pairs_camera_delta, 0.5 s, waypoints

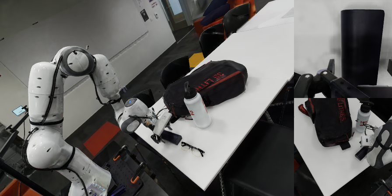R 128 233 948, 62 61 49, -53 79 -32, 83. Camera 681, -48 -76 -44

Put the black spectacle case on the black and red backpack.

position x=+3 y=+1 z=+3 rotation rx=+0.0 ry=-0.8 rz=-0.5 grip=-43
